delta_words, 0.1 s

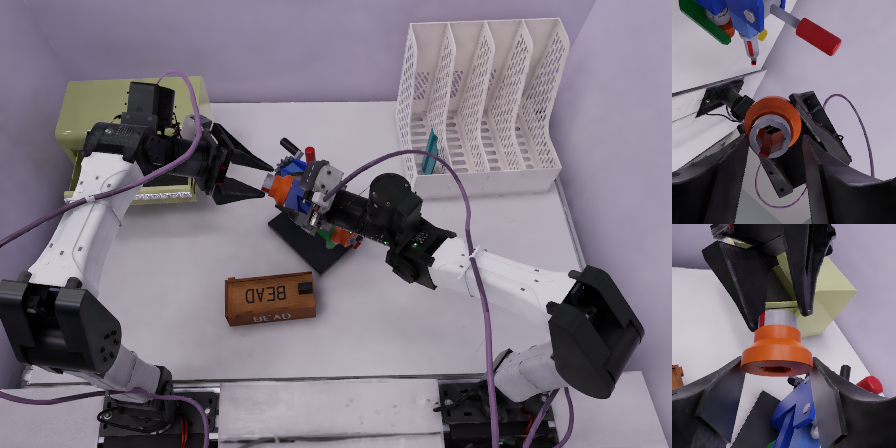R -64 670 455, -92 0 39, 36 -39 85, 53. L -108 655 469, 80 54 25, 37 -78 50, 44. Camera 952, 2 86 51, 100 -2 0

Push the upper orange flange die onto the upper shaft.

R up 4 away 1 tipleft 1 close 11 L left 3 up 2 near 1 open 9
